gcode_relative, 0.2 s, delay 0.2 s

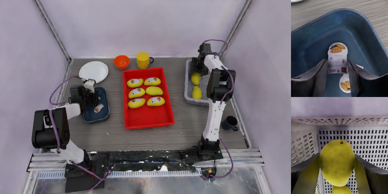R 515 -410 57, 44 -13 -89, -29 -96 0, 55. L 394 273 50, 73 -26 -63, -33 -94 0, 36. Camera -162 21 923, 52 -6 -85, -11 -99 0

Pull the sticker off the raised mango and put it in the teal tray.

T1 G91 G1 X-1.0 Y0.0 Z-1.3 A0.0 B0.0 C0.0 S15.1
T2 G91 G1 X1.0 Y0.3 Z0.7 A0.0 B-0.3 C0.0 S0.0
